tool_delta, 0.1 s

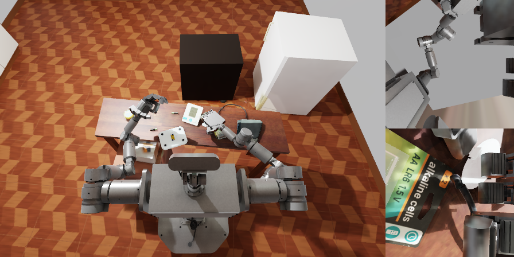R 110 1240 676, -7 99 11, 20 13 -97, 16, tips -60 -78 126, -62 -99 123, -37 -114 122, -6 -90 64. L -213 975 623, 64 -28 -71, 72 -9 69, 89, tips -60 65 140, -78 164 130, -57 192 129, -11 105 33. Camera 1247, 0 89 46, 100 0 0

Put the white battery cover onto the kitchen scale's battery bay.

R500500503500500500501i501501499m500501499r500500500 L500500500500500500501t501501500m500500500r500500500
